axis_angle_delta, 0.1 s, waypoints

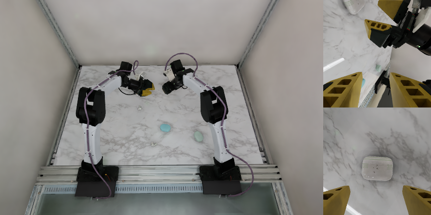R 510 -73 59, 37 27 -89, 59 -80 1, 74. L 431 41 131, -1 -88 -48, 3 -48 88, 38. Camera -167 -6 951, 51 -1 -86, -1 -100 1

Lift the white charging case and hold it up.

right position: 0.4 0.1 0.2; rotation: 0.55 -0.74 -0.39 0.9; gripper: 7.5
left position: 0.1 -0.2 0.2; rotation: 0.04 -0.90 -0.43 0.9; gripper: 3.8
